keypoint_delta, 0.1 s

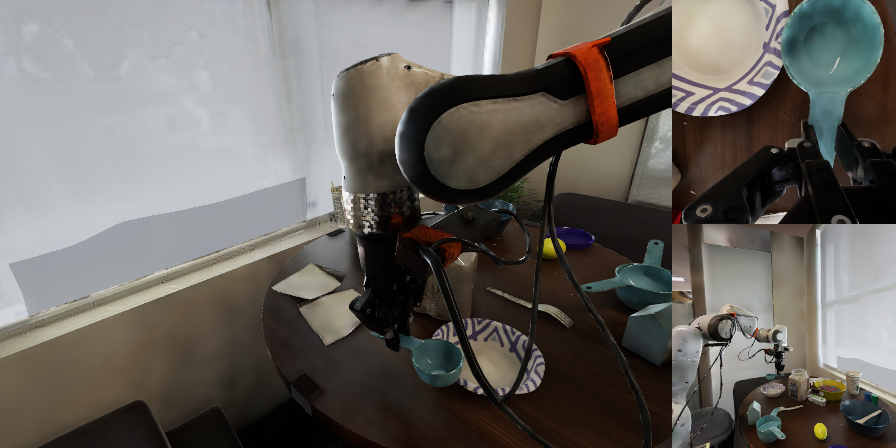R 54 339 384, 7 100 -5, -74 1 -68, 20. Camera 420, -4 39 92, 100 9 0

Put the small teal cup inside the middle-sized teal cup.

R554491503479500490509499517
